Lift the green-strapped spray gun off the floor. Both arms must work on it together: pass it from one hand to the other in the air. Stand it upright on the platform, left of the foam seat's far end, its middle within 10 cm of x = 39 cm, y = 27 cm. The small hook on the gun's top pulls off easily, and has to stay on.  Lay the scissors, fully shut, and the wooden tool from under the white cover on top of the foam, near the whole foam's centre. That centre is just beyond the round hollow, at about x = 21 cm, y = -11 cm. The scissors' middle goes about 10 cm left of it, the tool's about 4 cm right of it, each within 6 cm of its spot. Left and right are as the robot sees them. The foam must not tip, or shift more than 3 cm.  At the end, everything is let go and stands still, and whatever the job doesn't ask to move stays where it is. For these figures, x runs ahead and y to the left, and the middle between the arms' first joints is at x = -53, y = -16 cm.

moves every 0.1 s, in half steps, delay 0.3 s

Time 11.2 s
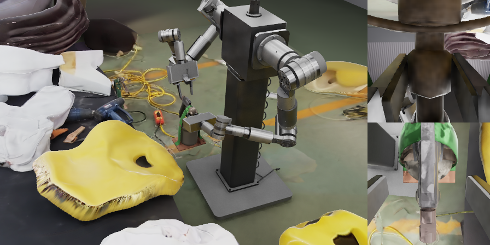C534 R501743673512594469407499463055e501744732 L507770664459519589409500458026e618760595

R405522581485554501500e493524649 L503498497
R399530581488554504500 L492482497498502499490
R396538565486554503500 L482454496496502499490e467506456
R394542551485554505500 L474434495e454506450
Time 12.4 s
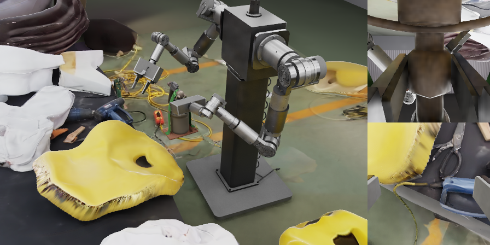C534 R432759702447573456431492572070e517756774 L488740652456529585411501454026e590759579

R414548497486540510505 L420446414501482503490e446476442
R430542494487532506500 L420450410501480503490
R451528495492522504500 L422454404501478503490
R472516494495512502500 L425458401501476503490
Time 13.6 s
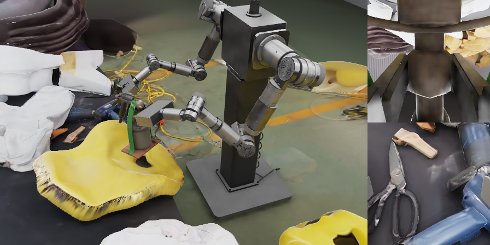C534 R402773703423559477472500596078e525759757 L444720589420529553445501416026e564748567

L443474382500470506490
L444476378498470506490
L445474376498470506490e465472490
L443472375500470506490e459466496
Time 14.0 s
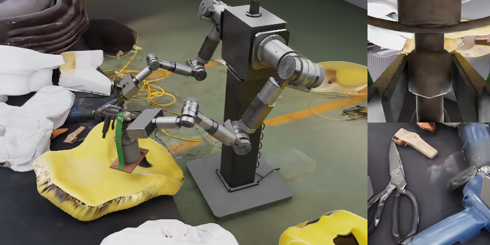C534 R402773703423559477472500596078e525759757 L434721567412530537461502408026e560745567

L442466377501470509490
L443466375497470508490
L444464372497468508490e453454483
L443462369497468508490e449446488
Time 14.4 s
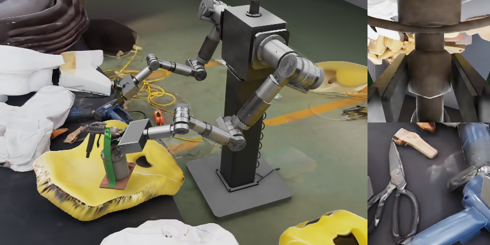C534 R402773703423559477472500596078e525759757 L423723539406530515485502401026e552738567

L443458369497468508490
L444452365497468509490
L446468366495470509490
L450484367495470509490e449422477
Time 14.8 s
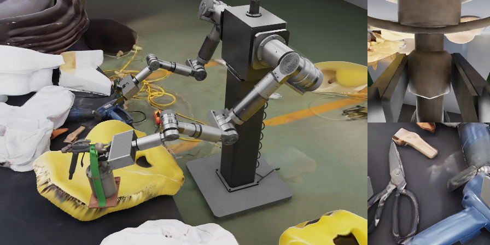C534 R402773703423559477472500596078e525759757 L413724515405532494507502400026e544729566

L464516400495478509490e463442491
L472538435499486510490
L485560452497490508490
L496566458494492506490e507500469
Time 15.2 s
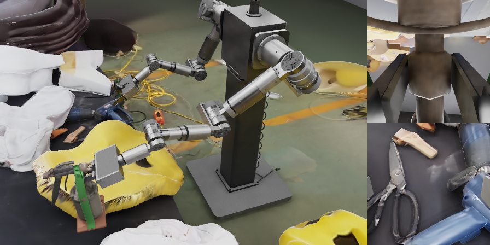C534 R402773703423559477472500596078e525759757 L403732495408531477525500403026e536720563

L507554462495492507490e511506476
L515540463497492508490
L524530462493492508490
L533530461494494506490
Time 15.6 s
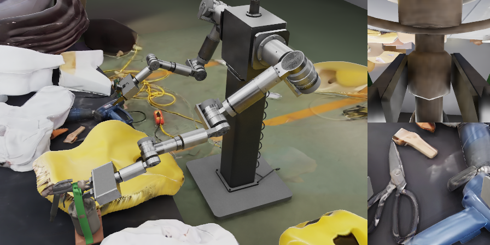C534 R402773703423559477472500596078e525759757 L401753497408532476526503404026e537720562

L528518463495494507490
L521504459494492506490
L511482457494494506490
L503466456494494506490
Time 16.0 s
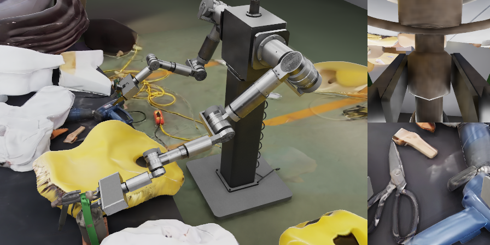C534 R402773703423559477472500596078e525759757 L407767498408531475527503404026e541726561

L502464454494494506490
L501462456495494509490
L502464454495494509490
L502464454494494506490
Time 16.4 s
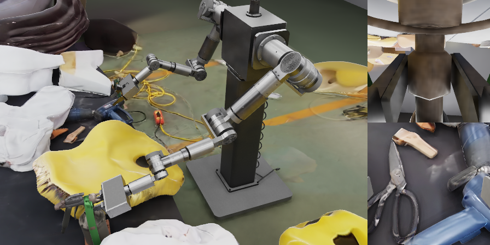C534 R402773703423559477472500596078e525759757 L407768498408531475527502404026e543728561

L501474468494496504490
L497480486
L499490491
L500496494
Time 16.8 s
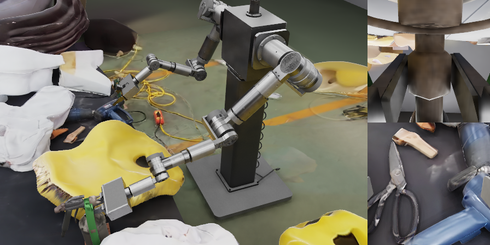C534 R402773703423559477472500596078e525759757 L408766494408528472529500404026e544728559

L499496496
L500498500
hold
hold
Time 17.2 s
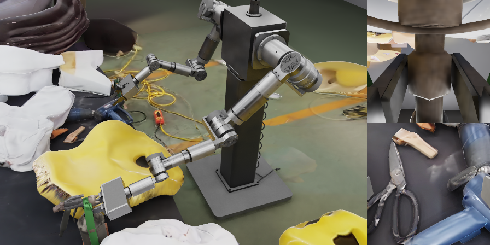C534 R402773703423559477472500596078e525759757 L408765493408528472529501404026e544728558

L500514500
L500526500
L503530499
L503526499
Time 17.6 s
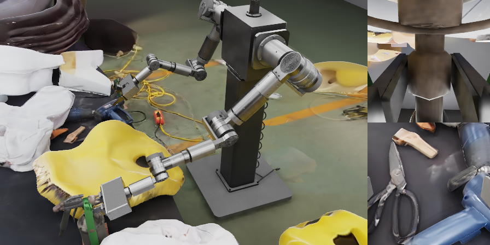C534 R402773703423559477472500596078e525759757 L407765493408527472530501404026e544728557

L501518498
L503520499
L503514499
L502508501
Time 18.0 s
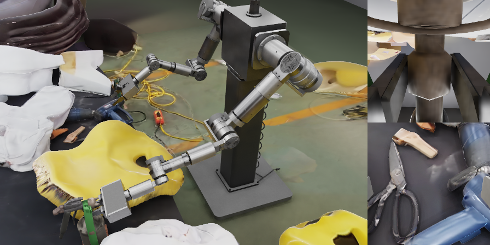C534 R402773703423559477472500596078e525759757 L407768493408525472530501404027e545728554

L502506501
L502506501
L502504501
L502504501
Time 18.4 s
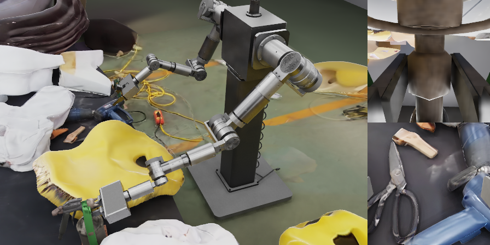C534 R402773703423559477472500596078e525759757 L407768492408525471530501405026e545727553

L502504501
L501504503
L501504503501500498514
L502504501501500498512
L499502502502500501506
hold
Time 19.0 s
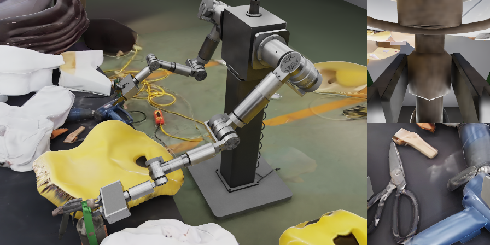C534 R402773703423559477472500596078e525759757 L407768492408526471530500405032e545727553

hold
hold
R496508494501498498500 L513496505
R493518489501496496500 L527492508
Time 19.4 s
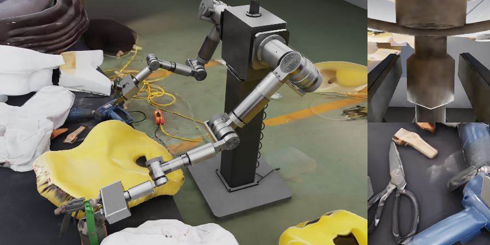C534 R402773703423559477472500596078e525758757 L407769492408526471530500405039e545728554

R487540476504494489495 L541490515
R482560466505490485495 L550490520
R474574454507486481492 L554490521
R470588449508484477493 L554490521
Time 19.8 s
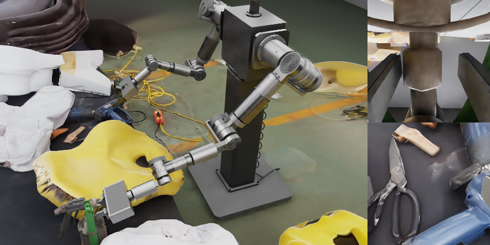C534 R400778701426563477470500595076e521757756 L412767493408526471529500404039e549733559

R474576461506488483495 L554486521
R483564475503494491500 L552482521
R492550487 L561466524
R499538496 L569450527
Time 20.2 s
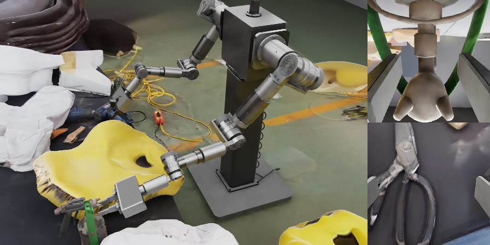C534 R395796692439574473460500592067e512754752 L424764496408526471530500404039e556741571

R500520500 L572442530
R502506501 L574438531e542524543
L559450525e538522524
L544466520
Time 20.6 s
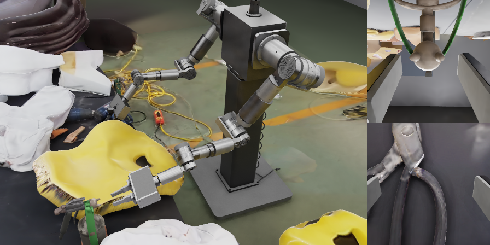C534 R394804690440575473459500591066e509753750 L436756501408526472529500404039e562746580

L522482510
L503494503
hold
hold
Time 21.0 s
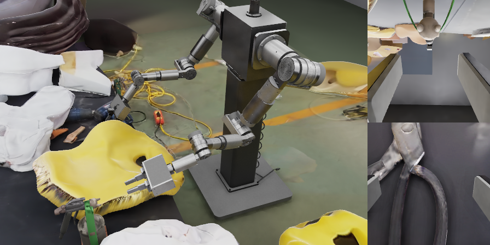C534 R394804690440576473459500591066e509753750 L448746505408526471530500405039e568749586

hold
R501504496503496499500
R505508493503492499500
R502510494500492500500
R501514496500494500500
R503514499
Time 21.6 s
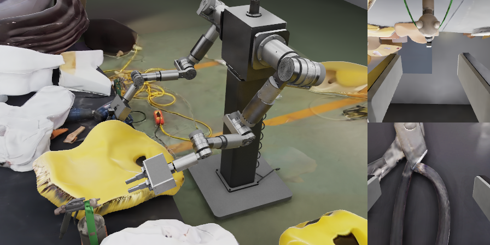C534 R395805688442576472456500590066e509753750 L448746505408526471530500405039e568749586

R502514501
R500516500
R500516500
R500514500
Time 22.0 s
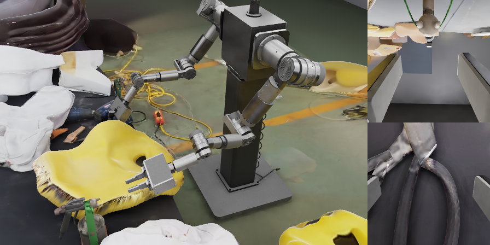C534 R395808688442576470454500589066e509753751 L448746505408526471530500405039e568749586

R500512500
R500510500
R500506500500498500460
R500502500500498500460
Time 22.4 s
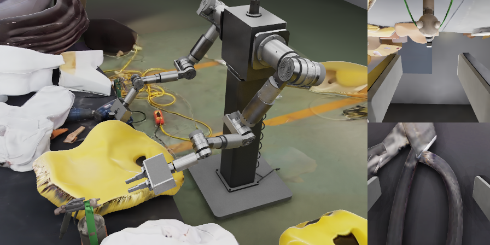C534 R395811688442576470454500589066e509753751 L448746505408526471530500405039e568749586

R500500500500500500460
R500500500500500500460
R500500500500500500460
hold
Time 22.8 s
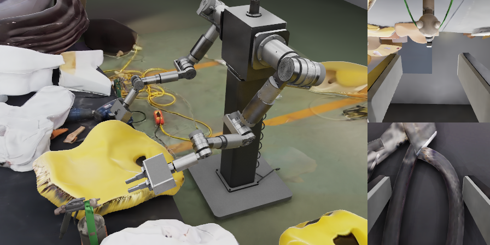C534 R395812688443576469453500588051e509753751 L448746505408526471530500405039e568749586

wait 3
R500492500498500506490
R500486500496500511490
R501488503497500509490
R499490504497500508490
R484492509
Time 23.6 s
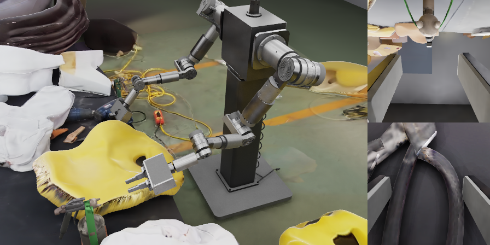C534 R395810688440573469453499588051e510753752 L448746505408526471530500405039e568749586

R469492514
R447486523
R434482530
R441456528499502504490
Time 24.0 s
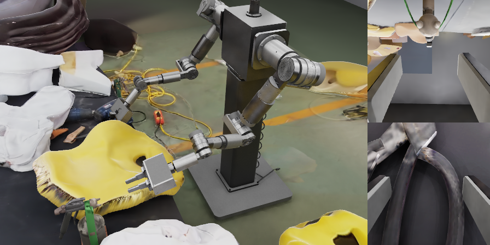C534 R393809689438571468452499588051e510753754 L448746505408526471530500405039e568749586

R455432524498502506490
R472400518493496514490
R486374514488492521490
R493370514484488526490
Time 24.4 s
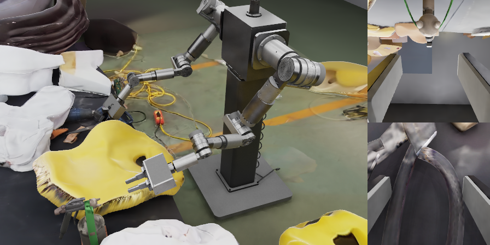C534 R382801694437570467453498588051e504751757 L448746505408526471530500405039e568749586

R495374513478482531490
R509390486479480529490
R523406459480480527490
R542450419486484516490
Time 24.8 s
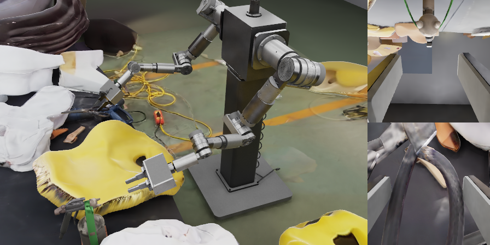C534 R380773695429551451443500582051e505752764 L448746505408526471530500405039e568749586

R553490394494490506490
R558498379492490504490
R557498376492490504490
R559500377493488502490
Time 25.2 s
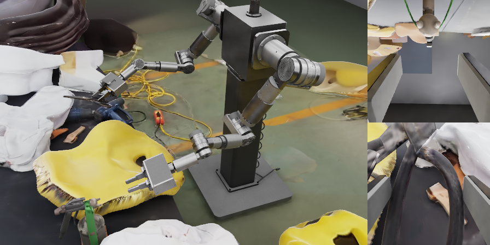C534 R387761681429536439435499576051e509753766 L448746505408526471530500405039e568749586

R559498377493488502490
R557498378495490502490
R557498376493490502490
R555500375497490497490
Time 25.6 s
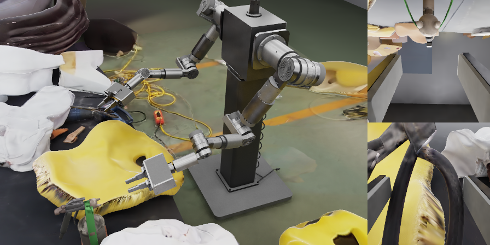C534 R398761656433531433429501571051e513755753 L448746505408526471530500405039e568749586

R555506377503490491490
R552508374508490484490
R548514373515490476490
R542516377524492468490
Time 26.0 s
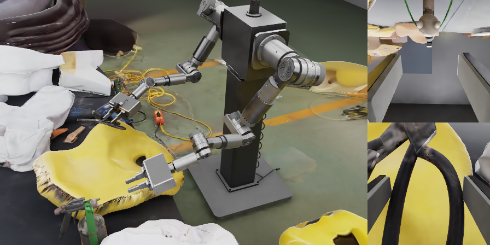C534 R410763630439533428424503565051e515752737 L448746505408526471530500405039e568749586

R537518379529494461490
R533520384531492460490e408376395
R528522391531492460490e393334396
R507528434520496480490
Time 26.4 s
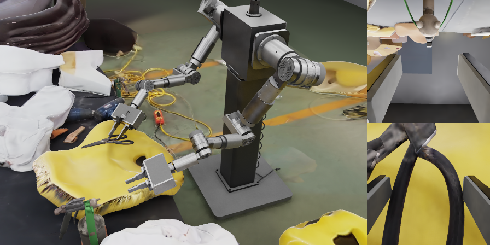C534 R419771606454560434423510563051e509738715 L448746505408526471530500405039e568749586

R502532465508496494490
R502536488
R501526498
R501512498
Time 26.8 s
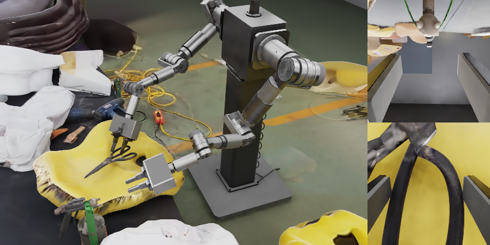C534 R423778592469576443423516562051e496717700 L448746505408526471530500405039e568749586

hold
hold
hold
R498498499500500500514
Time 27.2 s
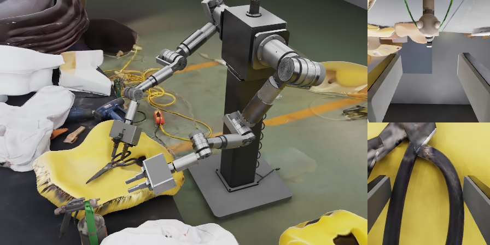C534 R423784591470577444423515562051e494712698 L448746505408526471530500405039e568749586

R498498499500500500511
R500498500500500500505
hold
hold
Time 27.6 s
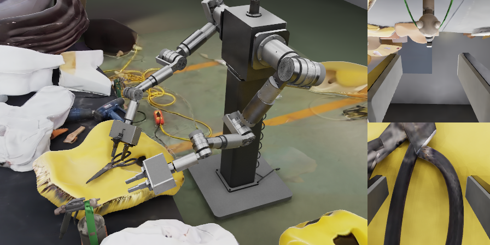C534 R423783591470577444423515562064e494712698 L448746505408526471530500405039e568749586

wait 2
R500486500
R500472500
R483462517499504504500
R470460536501506504500
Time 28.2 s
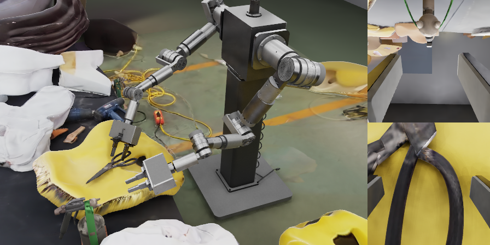C534 R423782591470577444423516562062e494713698 L448746505408526471530500405039e568749586

R446476568502510507500
R425484590501514509500
R419492603503514510500
R415492606503514510500
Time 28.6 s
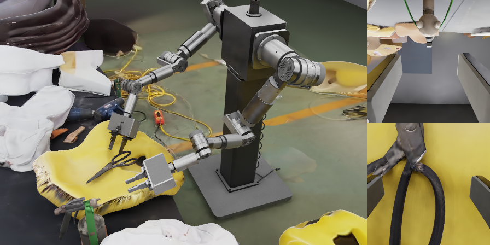C534 R417773597465576445425513565062e495718703 L448746505408526471530500405039e568749586

R417492606503516510500
R417492606503516510500
R419498607501514509500
R420502610501514509500
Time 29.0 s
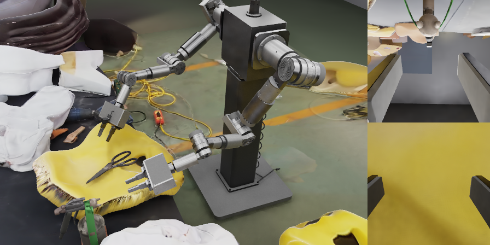C534 R400771619454574450432507573062e492726713 L448746505408526471530500405039e568749586

R422510612501512509500
R424514611499510510500
R429522615497510509507
R433530616497508509507
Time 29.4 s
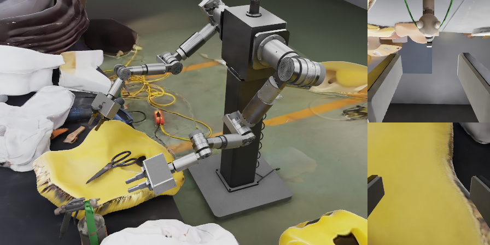C534 R383770641445571456439502579062e488731724 L448746505408526471530500405039e568749586

R437538618497506509507
R440542619495504509506
R445552612495504507507
R448556604495506507506
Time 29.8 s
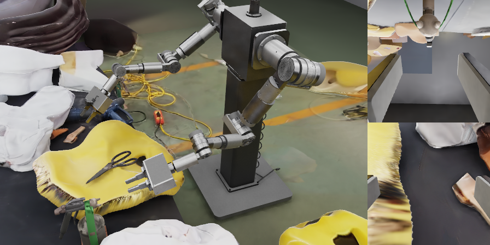C534 R369774663437564456442500582071e486735737 L448746505408526471530500405039e568749586

R465562573496504505500
R481570546
R493574521
R498574506
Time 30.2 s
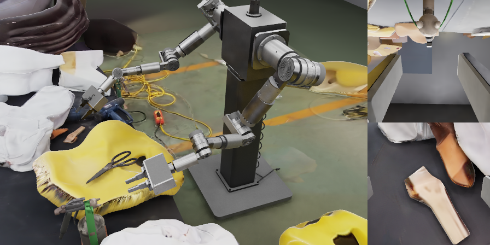C534 R358785684432558455444499583079e484736746 L448746505408526471530500405039e568749586

R502560501
R503546499
R501522498
R501504496
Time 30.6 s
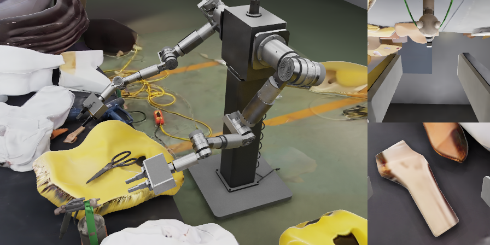C534 R357801687432558455445499583079e482734746 L448746505408526471530500405039e568749586

hold
hold
hold
R497502501499504502500
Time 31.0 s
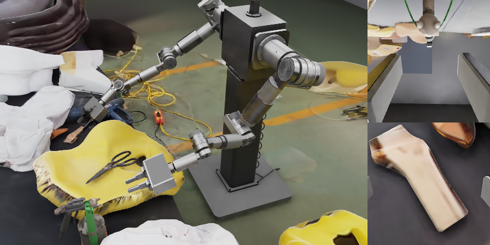C534 R357804687432559455445500583079e481733744 L448746505408526471530500405039e568749586

R496506501499508504500
R499512497497508501500
R501518498497508501500
R501518498
R501518496
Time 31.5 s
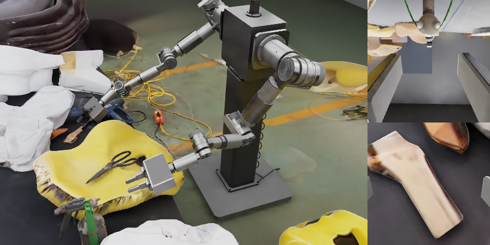C534 R356804687429557458448499586079e481732743 L448746505408526471530500405039e568749586

R501516498
R501512496
R499510496
R499510497
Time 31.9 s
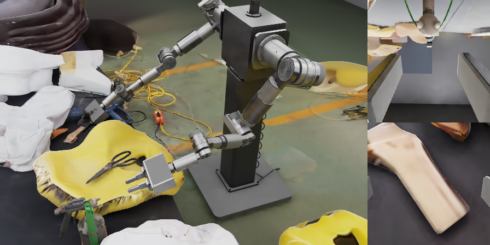C534 R356808687428556459450499587079e480730739 L448746505408526471530500405039e568749586

R499504497
R497500497
R497498497
hold
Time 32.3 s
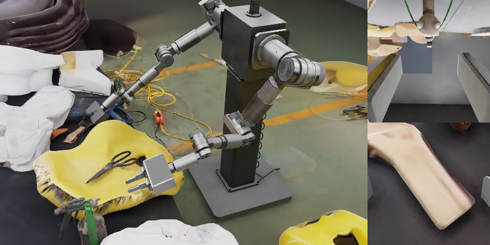C534 R356810687428556460451500587079e477725736 L448746505408526471530500405039e568749586

hold
hold
hold
R502500494
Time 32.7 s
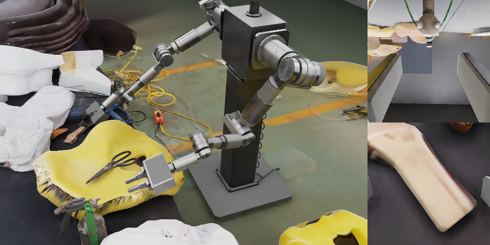C534 R356810687428557460451500587079e477724735 L448746505408526471530500405039e568749586

R504500489
R511500487503500499500
R515500486
R519500490499500497495
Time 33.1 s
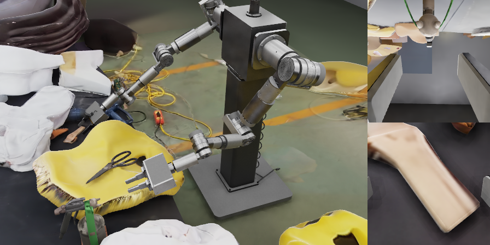C534 R356810686428556459451500587079e478726735 L448746505408526471530500405039e568749586

R520506497501498498495
R516506497503496499495
R518504492
R517502489501496498495
